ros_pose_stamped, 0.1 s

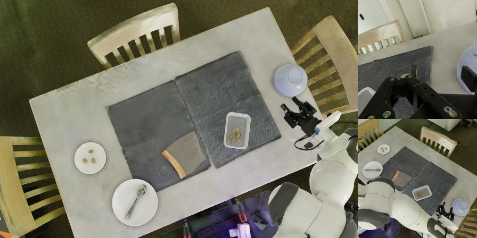R 505 -477 114, 95 23 -20, 15 -92 -37, 71. Camera 451 32 1294, 13 -5 -99, -38 -93 0
pose: {position: {x: 0.5052, y: -0.4773, z: 0.1138}, orientation: {x: -0.774, y: 0.057, z: -0.600, w: 0.196}}
gripper: {position: 0.0709}

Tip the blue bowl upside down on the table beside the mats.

pose: {position: {x: 0.4922, y: -0.4593, z: 0.1169}, orientation: {x: -0.780, y: 0.055, z: -0.588, w: 0.204}}
gripper: {position: 0.0703}
